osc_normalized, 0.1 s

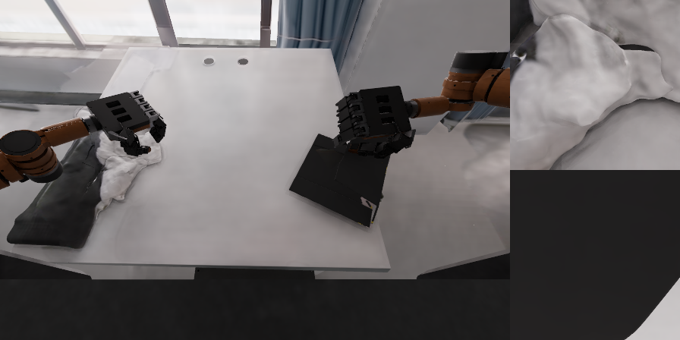R 524 -274 207, 13 18 -97, -40 -89 -22, 1, tips -98 -83 139, -88 -98 130, -43 -82 115, -38 -90 41, -18 -109 35. L 584 357 146, -8 7 -99, 98 -18 -9, 46, tips -95 75 148, -99 121 153, -77 139 149, -37 91 42, -18 109 36. Base. Head 0 58. Camera 100 -1 743, 53 0 -85, 0 -100 0

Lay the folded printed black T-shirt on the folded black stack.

[0.012, 0.082, -0.095, -0.035, 0.004, 0.036, 1.00, 0.000, 0.000, 0.000, 0.000, 0.000, 0.000, 0.000, 0.000, 0.000, 0.000, 0.000, 0.000, 0.000, 0.000, 0.000, 0.000, 0.000, 0.000, 0.000, 0.000, 0.000, 0.40, 0.000, 0.000, 0.000, 0.000, 0.000, 0.000, 0.000, 0.000, 0.000, 0.000, 0.000, 0.000, 0.000, 0.000, 0.000, -0.001, 0.000, 0.002, 0.000, 0.000]
